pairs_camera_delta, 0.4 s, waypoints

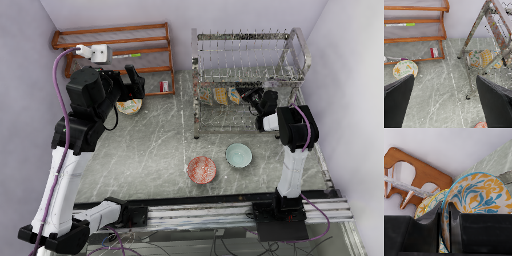R 210 -196 1073, -39 -81 43, 49 22 85, 9. L -192 -144 693, 17 -74 65, 97 3 -22, 90. Camera 973, -1 -50 -86

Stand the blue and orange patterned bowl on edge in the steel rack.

R: position x=-1 y=+9 z=+7 rotation rx=-2.5 ry=+1.7 rz=-1.5 grip=-9 | L: position x=+0 y=+0 z=+0 rotation rx=+0.1 ry=+0.0 rz=+0.0
